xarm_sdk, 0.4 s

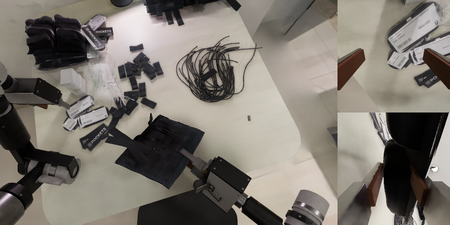R 331 30 117, 56 79 -26, 47 -5 88, 29. L 483 464 81, -1 -2 -100, 0 -100 2, 74. Camera 313 42 640, 27 7 -96, 4 -100 -6
right.set_servo_cartesian([331.2, 30.1, 117.1, 106.4, -23.6, 137.7])
right.set_gripper_position(338)
left.set_servo_cartesian([482.7, 463.9, 81.2, 178.8, 0.7, 0.0])
left.set_gripper_position(850)

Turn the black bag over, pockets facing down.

right.set_servo_cartesian([352.6, 27.2, 100.5, 107.0, 2.7, 142.5])
right.set_gripper_position(326)
